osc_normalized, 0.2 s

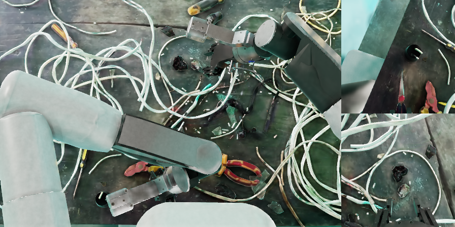R 489 -51 65, 15 47 -87, 95 -32 -1, 40. L 165 84 59, -11 31 -94, 93 37 1, 24. Camera 111 50 1085, 23 -1 -97, -2 -100 0

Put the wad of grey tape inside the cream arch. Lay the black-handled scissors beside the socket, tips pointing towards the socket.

[-0.016, -0.046, 0.111, 0.001, 0.000, 0.001, -0.17, -0.063, -0.037, -0.154, -0.002, -0.005, -0.113, 1.00]
